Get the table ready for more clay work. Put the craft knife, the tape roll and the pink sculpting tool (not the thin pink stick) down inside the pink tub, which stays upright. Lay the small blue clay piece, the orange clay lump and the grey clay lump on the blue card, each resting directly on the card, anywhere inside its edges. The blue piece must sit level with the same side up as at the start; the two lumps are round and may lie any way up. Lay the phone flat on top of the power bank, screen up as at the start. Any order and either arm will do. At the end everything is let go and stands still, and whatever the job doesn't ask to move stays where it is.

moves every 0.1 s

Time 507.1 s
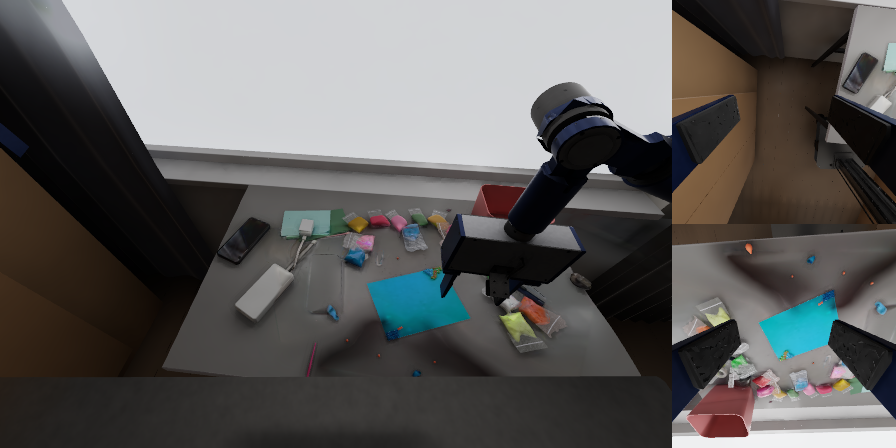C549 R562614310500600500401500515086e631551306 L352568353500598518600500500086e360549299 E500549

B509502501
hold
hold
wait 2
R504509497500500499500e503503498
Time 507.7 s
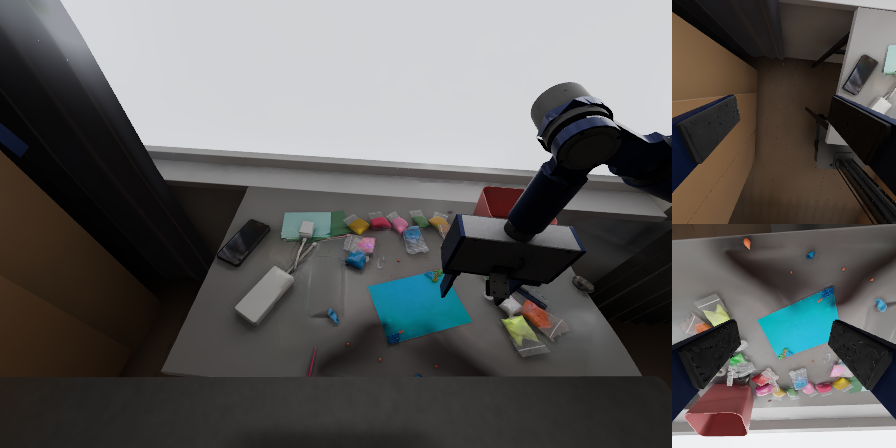C548 R561615312500600500401500516086e631553307 L351569357500598518600500499086e358549303 E500549

R515533484502501497500e511511493
R526555466503502496500e521519486
R531563444e527523480
R527555429499498501500e527521477
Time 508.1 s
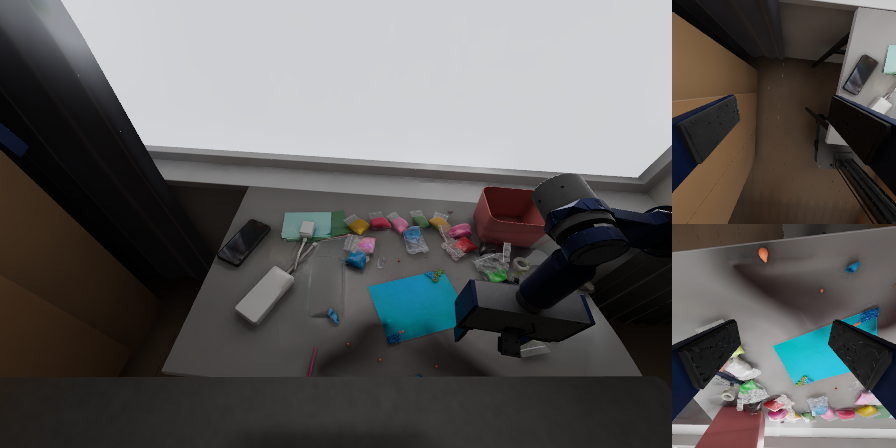C548 R571637295504600503402503518086e638559301 L351569357500598518600500499086e358549303 E500549

R519538428497497504500e522517479
R511519449497498504500e514510486
R504506480e504504495
R500501497
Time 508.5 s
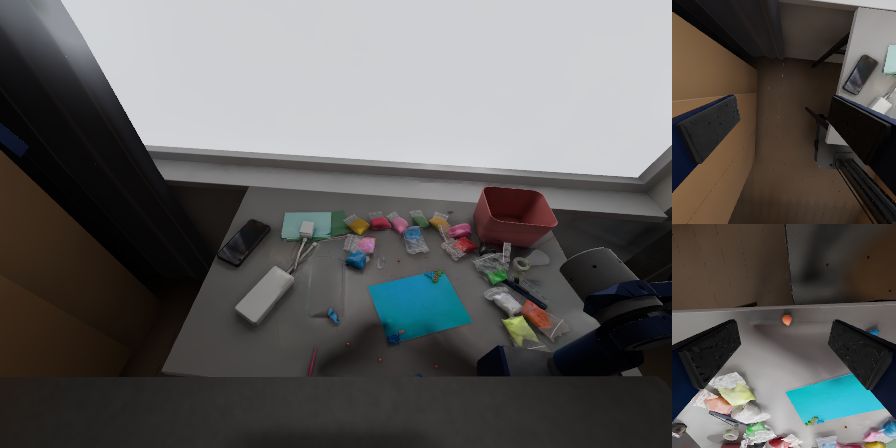C548 R575645277500600499401500515086e644563296 L351569357500598518600500499086e358549303 E500549

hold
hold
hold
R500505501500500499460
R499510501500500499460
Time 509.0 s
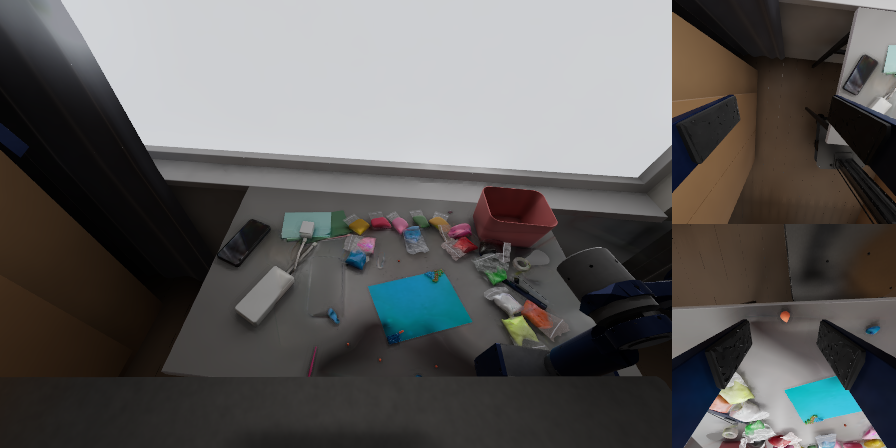C548 R575646278500600500401500515057e643564296 L351569357500598518600500499086e358549303 E500549

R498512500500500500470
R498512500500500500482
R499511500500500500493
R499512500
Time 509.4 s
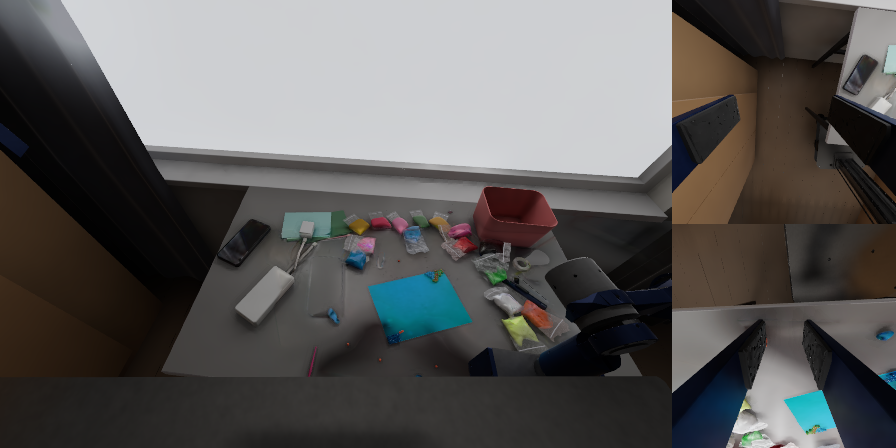C548 R574652279500600500401500516034e643567296 L351569357500598518600500499086e358549303 E500549

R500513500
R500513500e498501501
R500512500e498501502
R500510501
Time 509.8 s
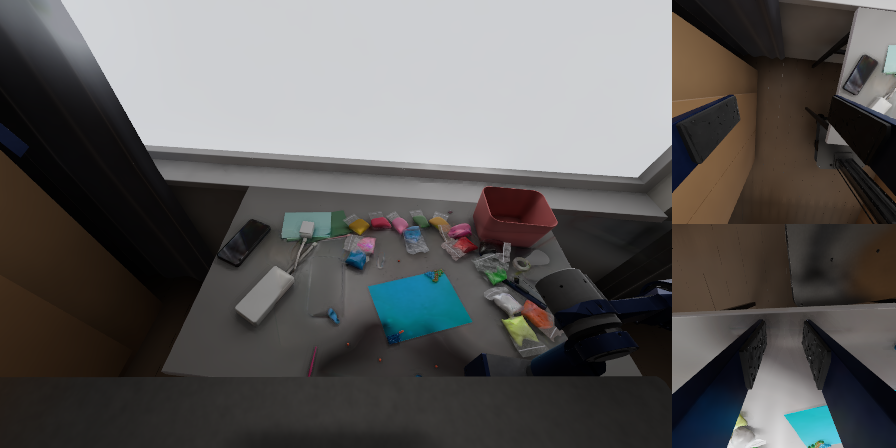C548 R574657278500600500401500516034e642569296 L351569357500598518600500499086e358549303 E500549

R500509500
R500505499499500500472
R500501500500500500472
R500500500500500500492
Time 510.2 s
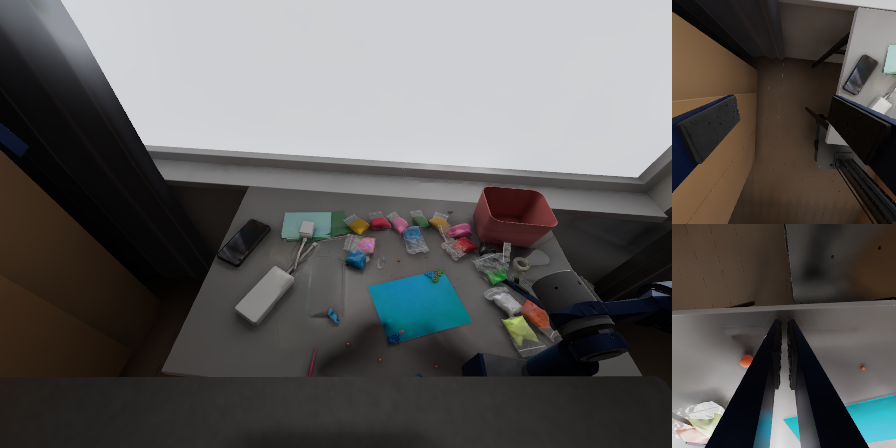C548 R574659279500600500401500516004e642570296 L351569357500598518600500499086e358549303 E500549

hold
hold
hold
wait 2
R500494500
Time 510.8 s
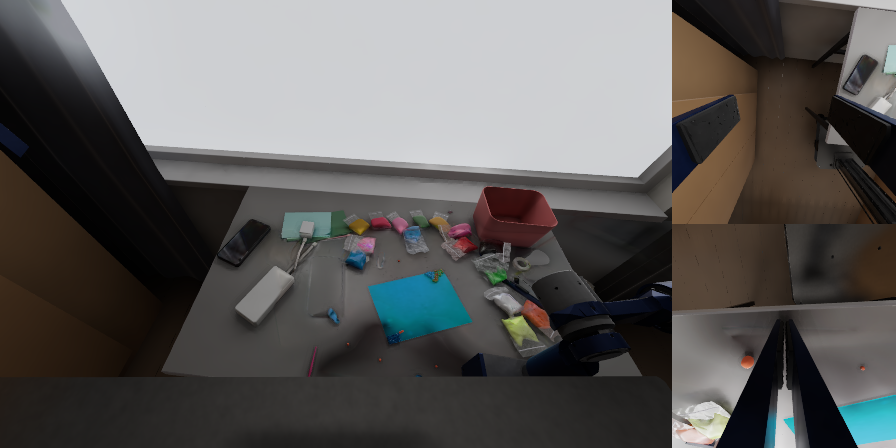C548 R574659278500600499401501516001e642570296 L351569357500598518600500499086e358549303 E500549

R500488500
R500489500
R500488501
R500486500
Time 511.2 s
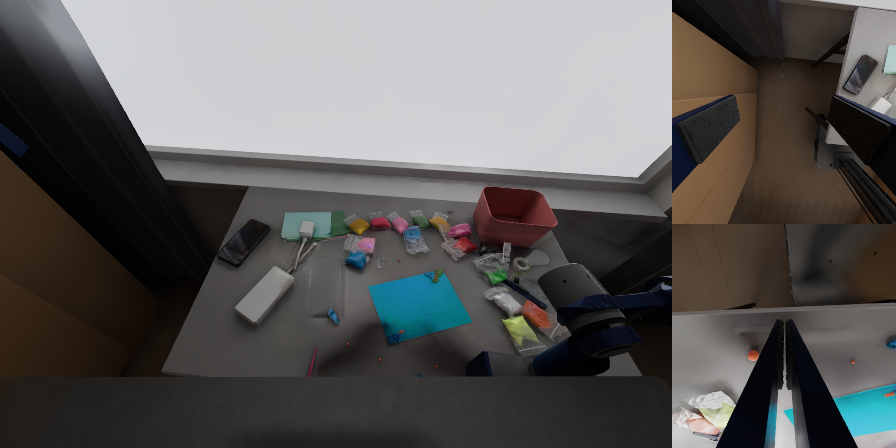C548 R574654278500600499401501515001e642567296 L351569357500598518600500499086e358549303 E500549

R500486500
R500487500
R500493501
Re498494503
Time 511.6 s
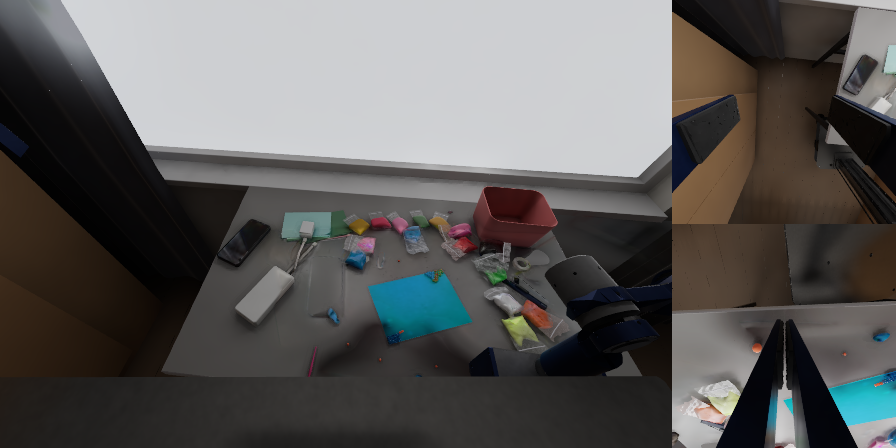C548 R574650278500600499401501515001e642565297 L351569357500598518600500499086e358549303 E500549

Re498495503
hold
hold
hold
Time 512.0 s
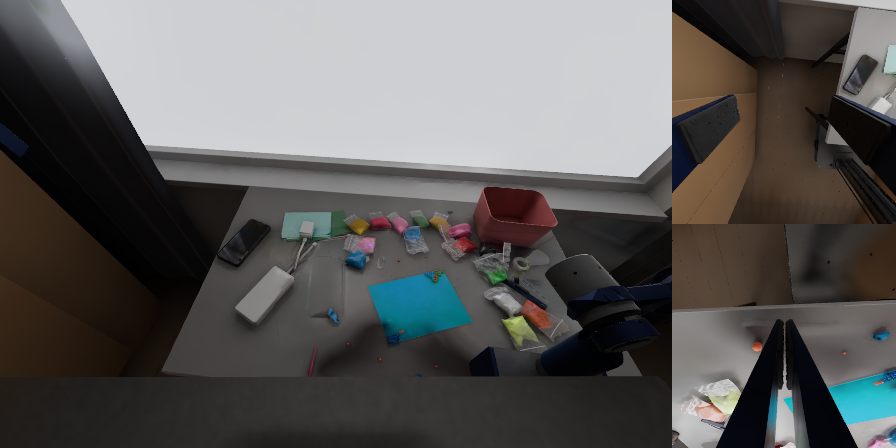C548 R574650278500600499401501515001e642564297 L351569357500598518600500499086e358549303 E500549

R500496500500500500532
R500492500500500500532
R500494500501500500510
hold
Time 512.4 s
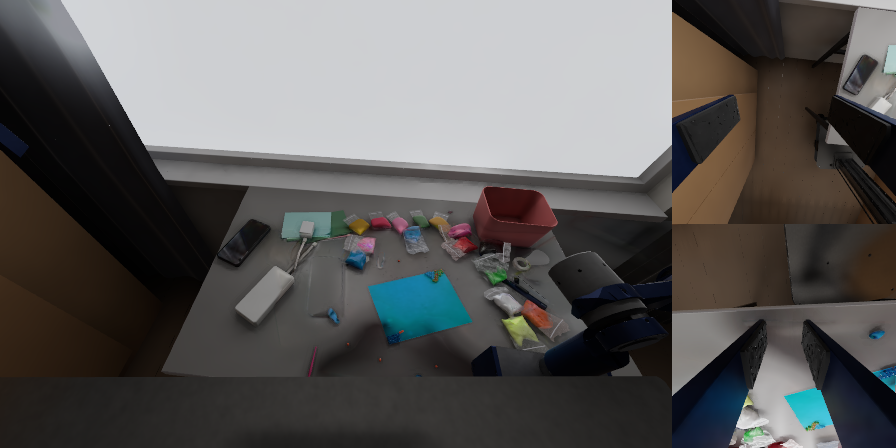C548 R574648278500600499401501516033e642563297 L351569357500598518600500499086e358549303 E500549

hold
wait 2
R502501502e505500496
R509502507499500501500e517500484
R519504512e529499471
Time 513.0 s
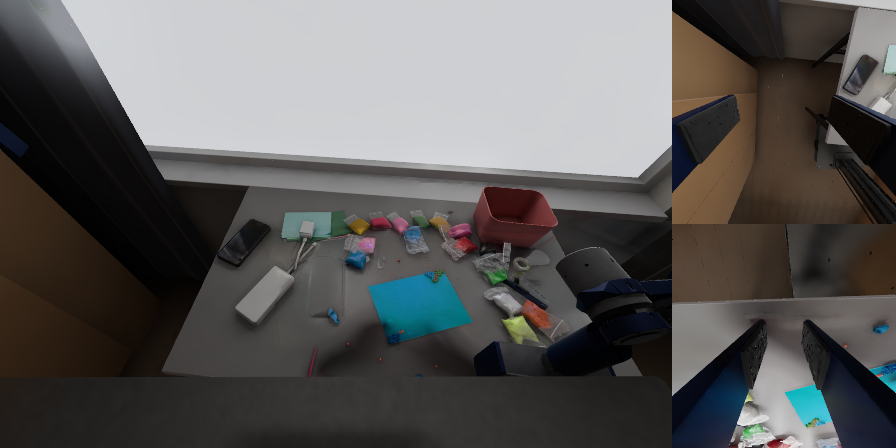C548 R577648280500600500401500514033e646562293 L351569357500598518600500499086e358549303 E500549

R526505514e532498464
R527504512e527496467
R520502508e517496477
R509501503e506498492
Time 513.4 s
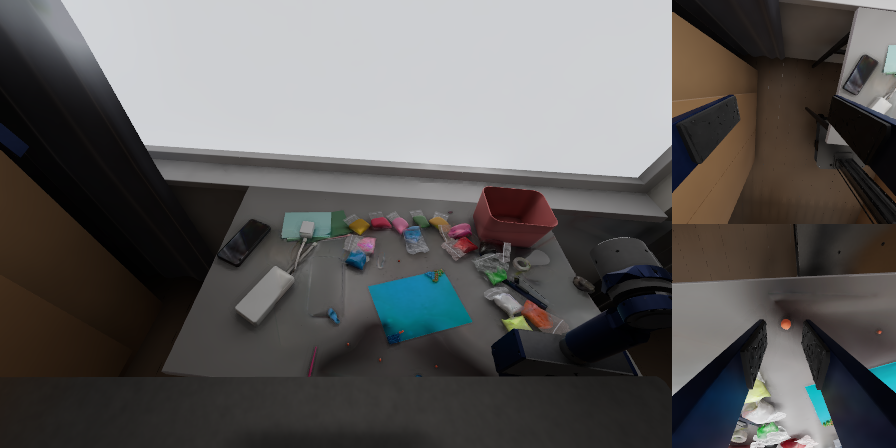C548 R586650285500600500401500515033e656561281 L351569357500598518600500499086e358549303 E500549

hold
hold
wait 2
R499506501501500499500
R498511501
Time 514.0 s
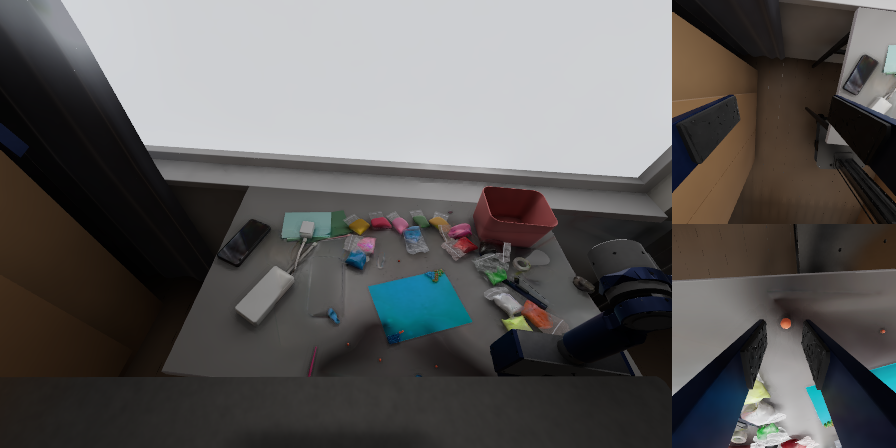C548 R585651285500600500401500515033e656562282 L351569357500598518600500499086e358549303 E500549

R498511500
R499512500
R499512500
R500510500
